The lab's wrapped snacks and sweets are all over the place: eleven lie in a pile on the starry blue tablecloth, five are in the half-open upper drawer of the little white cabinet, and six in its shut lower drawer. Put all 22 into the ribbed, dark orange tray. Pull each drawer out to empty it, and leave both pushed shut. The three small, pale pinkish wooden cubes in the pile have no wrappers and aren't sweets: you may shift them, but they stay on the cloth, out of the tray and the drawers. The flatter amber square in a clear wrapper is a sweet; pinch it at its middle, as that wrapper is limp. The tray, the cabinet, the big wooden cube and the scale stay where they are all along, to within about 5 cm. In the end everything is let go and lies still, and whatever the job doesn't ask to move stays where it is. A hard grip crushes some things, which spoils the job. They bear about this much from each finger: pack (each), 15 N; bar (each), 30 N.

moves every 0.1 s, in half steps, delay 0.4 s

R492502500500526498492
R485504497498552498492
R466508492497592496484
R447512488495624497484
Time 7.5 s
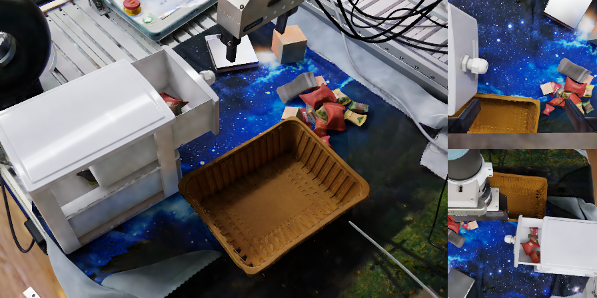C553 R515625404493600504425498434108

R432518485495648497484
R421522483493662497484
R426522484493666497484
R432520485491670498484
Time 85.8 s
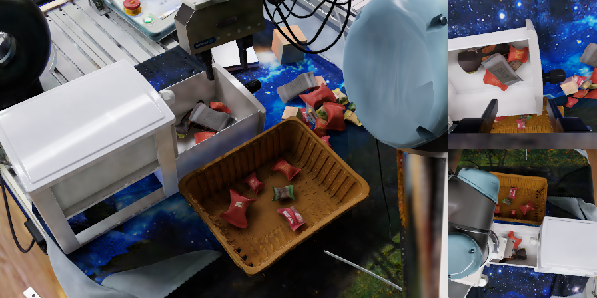C553 R502645407514596476414500449062

hold
hold
hold
R482524491
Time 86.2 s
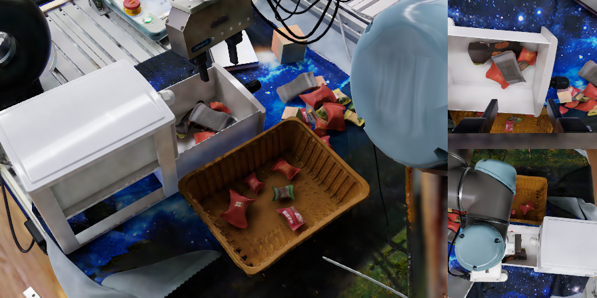C553 R500643406515597482424500435062

R464548482
R456592474
R455632468
R478656470
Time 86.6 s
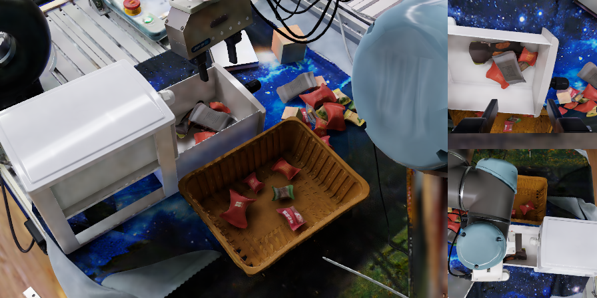C553 R499643406515597483425500434062

R501664473
R510634480
R515600485
R512564489
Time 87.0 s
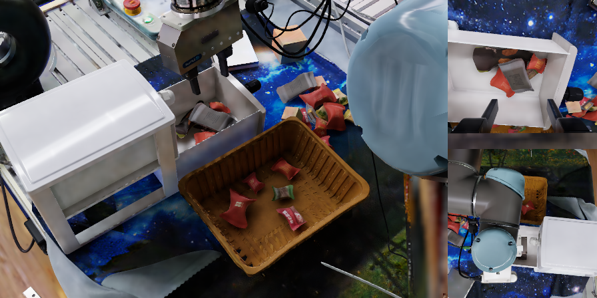C553 R495651404515597483425500433062

R509538494
R506522497
R504512499
R502508500
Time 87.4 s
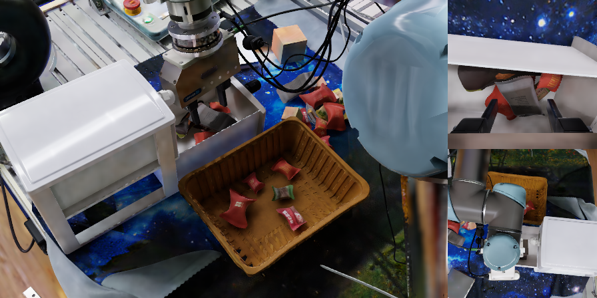C553 R495667401515597483425500433062

R502506502
R502504500498500498494
R500502500498500498494
R500500500500500500488
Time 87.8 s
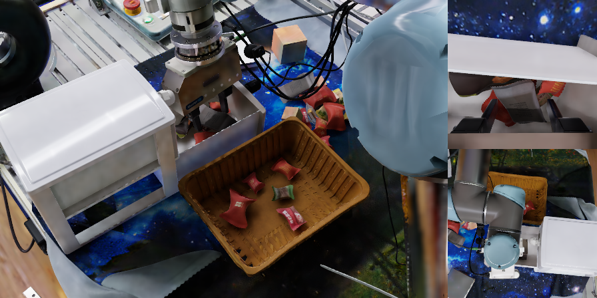C553 R496671400515597483425500433062

R498496500500500500488
R498496500500500500488
R498496500500500500488
R500496500500500500488
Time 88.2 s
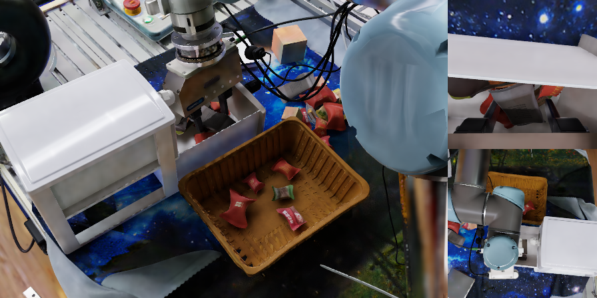C553 R496672400516597482425500434056

R500498500500500500488
R500500500500500500488
R500500500500500500488
R500500500500500500494
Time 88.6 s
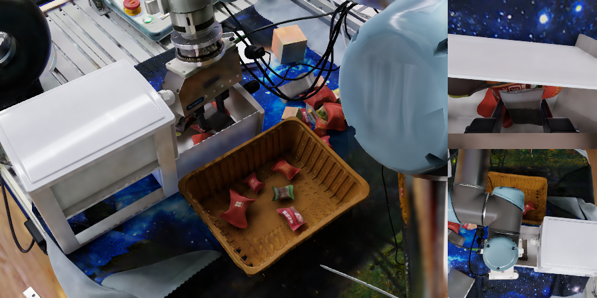C553 R496671400516597482425500434041

R500500500500500500494
R500500500500500500494
R500500500500500500504
hold
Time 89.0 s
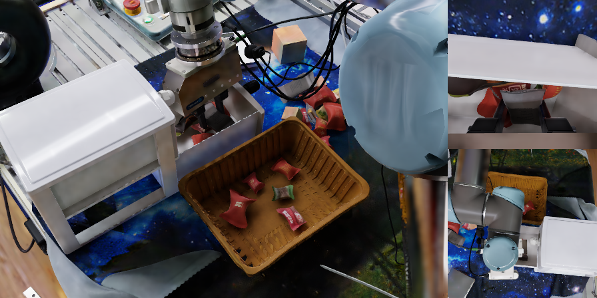C553 R496671400516597482425500434038

hold
R497470505
R494440511
R499400515502502502500
R505370517503504504500
R530340508507510505500
R551320500510516508500
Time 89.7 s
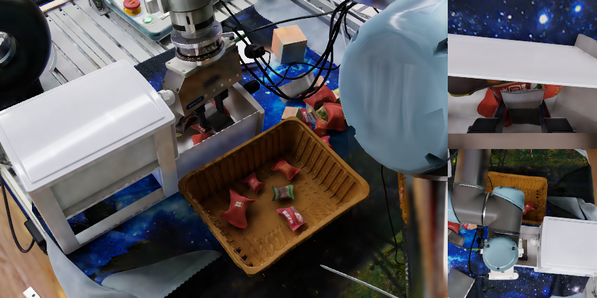C553 R496670401516597482425500434038

R588344459512522510500
R617372422514526511500
R645430376514528511500
R661482345516528511500
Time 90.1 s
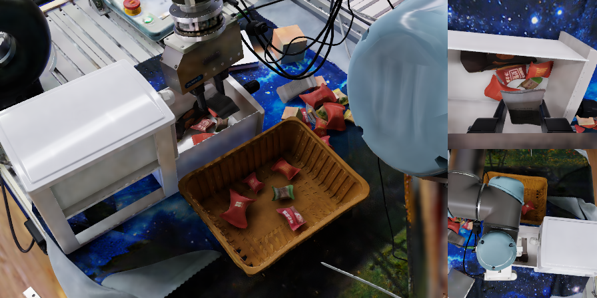C553 R496659402515597482425500434038

R665514330516526509500
R664532326516526509500
R655552334516526509500
R649568343516526509500
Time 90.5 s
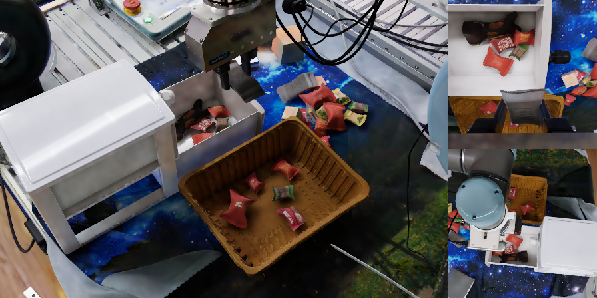C553 R509640395509599487418500443038

R618612373516524507500
R593650403516524507500
R552674443511518506500
R522684477509514504500
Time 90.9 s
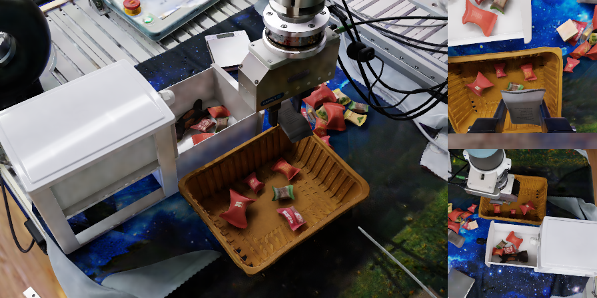C553 R529643374504600493412500452038

R503646495505508503500
R496606503
R496564503
R498536500
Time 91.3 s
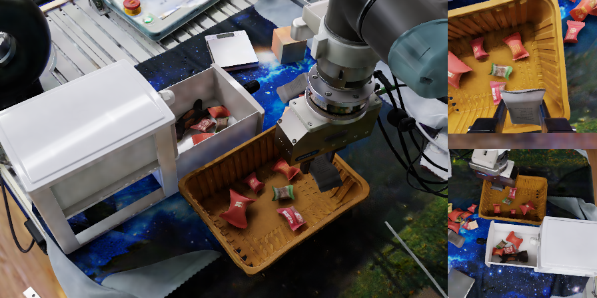C553 R541658362500600499408500461038

R498518500
R500510498
R500506498500500500514
R500504498500500500512
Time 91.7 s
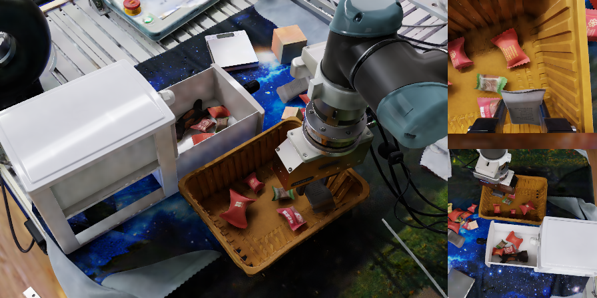C553 R541672362499600500407500463038

R500502498500500500509
hold
hold
hold
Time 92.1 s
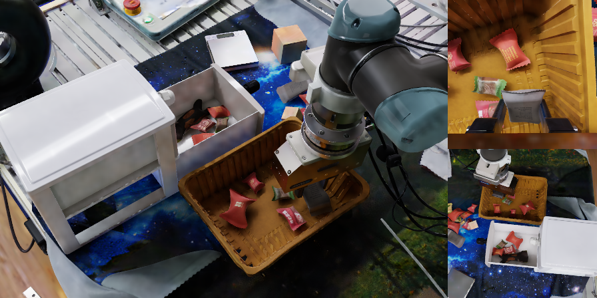C553 R541674362499600500407500463045

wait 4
R500470500500496500500
R500442500500492500500
R489408508499470504500
R480384514496448509500
R448376537490408514494
R419374556485374519494
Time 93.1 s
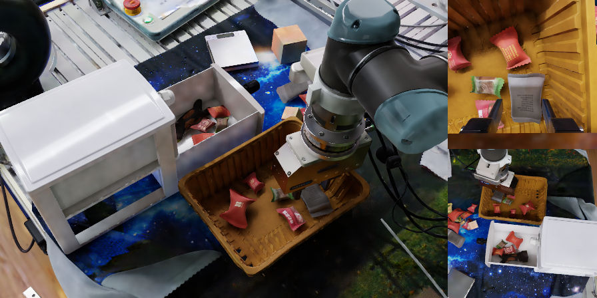C553 R541674362499600500407500463049

R392376576481358520500
R374380587479354518500
R376390587478358514500
R383400582478364510500
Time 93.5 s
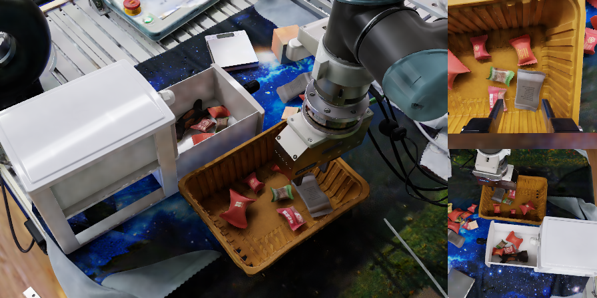C553 R538661363497600498417496445046

R405422565481394506500
R424438551484422503500
R450460534490452502500
R470476522494474499500
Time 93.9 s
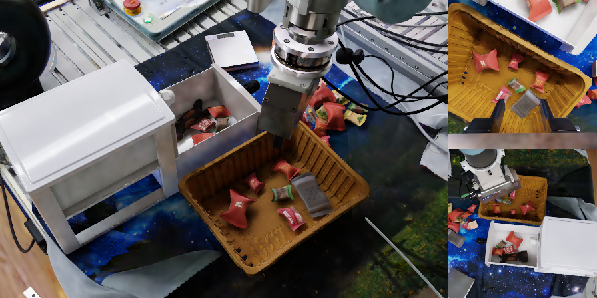C553 R525647373494599486463485408044

R484488513498486500500
R493494507500494500500
R497498505
hold
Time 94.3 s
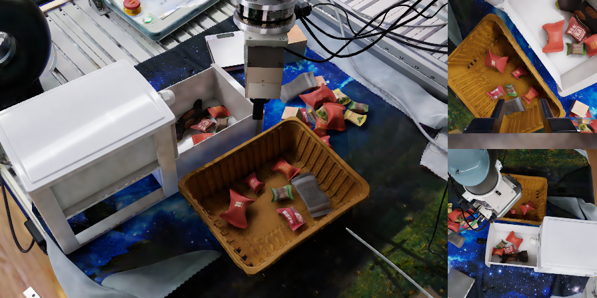C553 R515638380499598478498478402044

hold
R474506521
R447512541
R411524566
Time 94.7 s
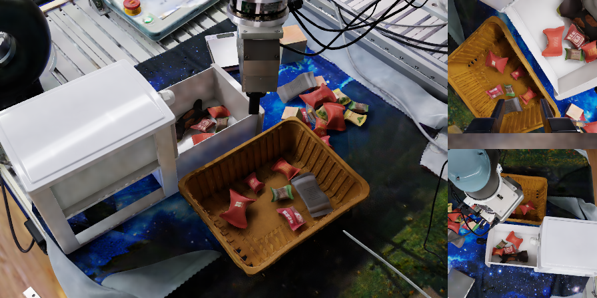C553 R513637381500597478502478403044

R383534588
R383564582
R391590570
R431634534
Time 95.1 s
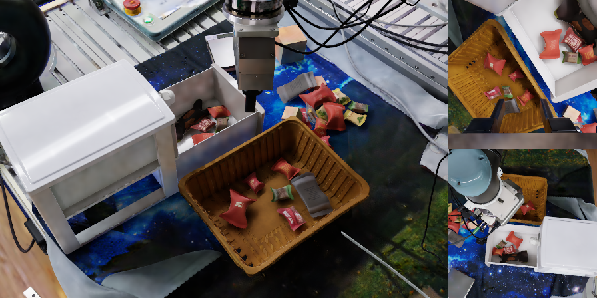C553 R511638383500597478503478403044

R465670501
R490678481
R504678469
R506638470
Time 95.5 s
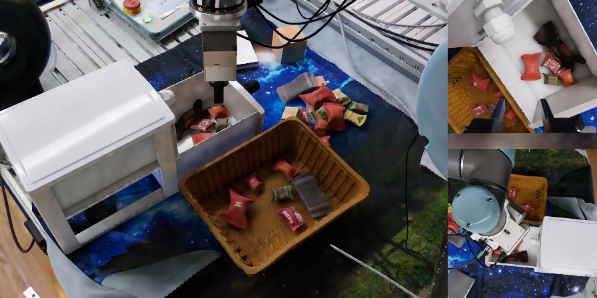C553 R498645393500597478503478403044

R505600475
R505562483
R504536487
R502520491
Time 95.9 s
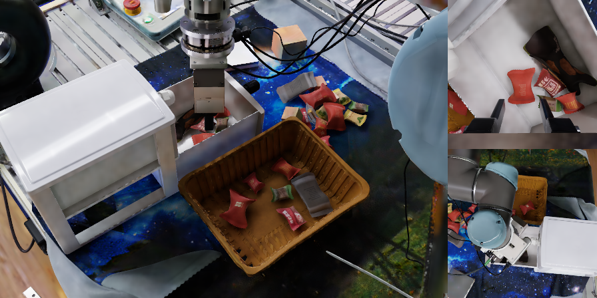C553 R495662393500598478503478402044

R501510494
R501506496
R501504496
R500502498498500500495
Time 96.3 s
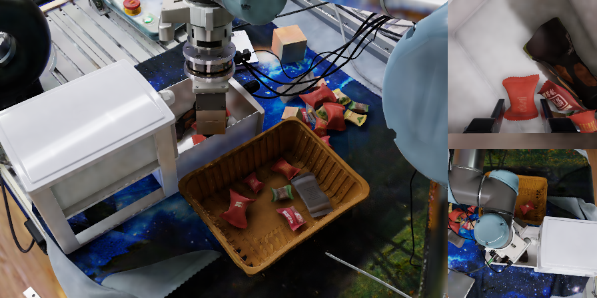C553 R495674390500598478503478402044

R500502498498500500495
R500500500500500500493
R500500500500500498493
R502498500500500498493
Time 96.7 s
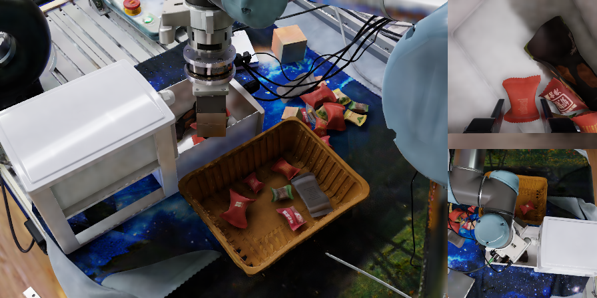C553 R495674390500598478503478403043

R502498500500500498493
R500498502500500500493
R500498502500500500495
R498500502500500500506
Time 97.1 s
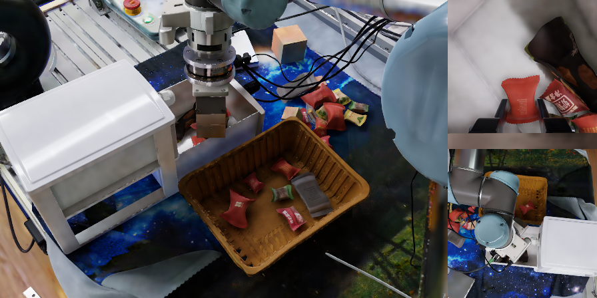C553 R495675389500597477503477403036

hold
hold
hold
hold
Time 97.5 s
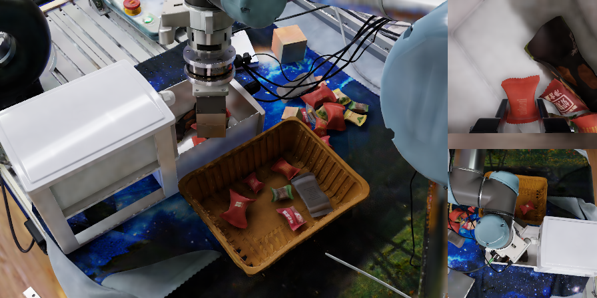C553 R495675389500597477502477403035

hold
R501466504
R500434510
R502390510502504502500
R502354512506506501500
R511324494510514500500
R519306474514520499500
R547340426518526499500
R569378381520530500500
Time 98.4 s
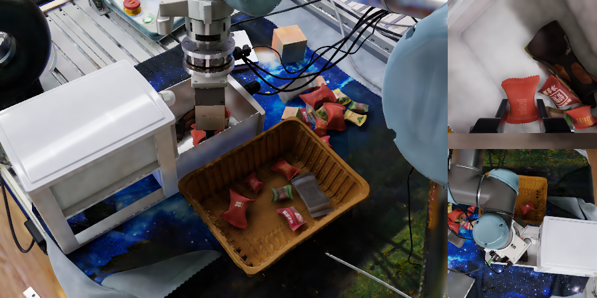C553 R495669390500597477502477403035

R596448335520530500500
R616506300520530498500
R623546291520530498500
R623568291520528496500
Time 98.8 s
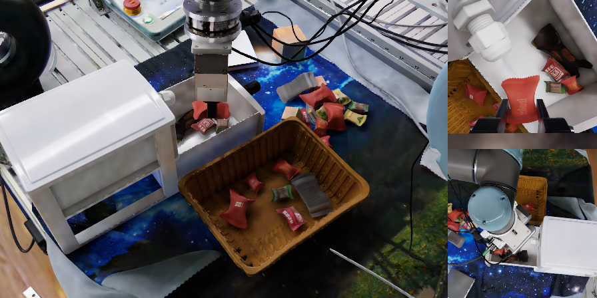C553 R497648388499598482495482402035

R609600314518528497500
R595626339518526497500
R563650394514522497500
R536666442510516498500
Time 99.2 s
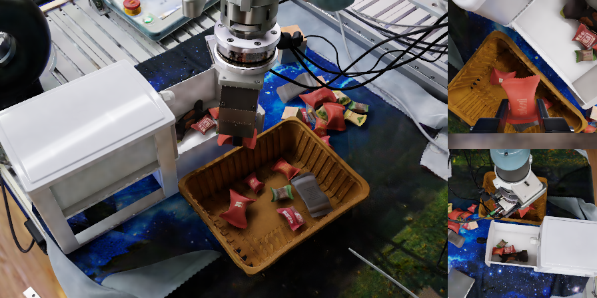C553 R510645366498600491482491402035

R516638479506510499500
R502606500504506499500
R499568504
R499540504
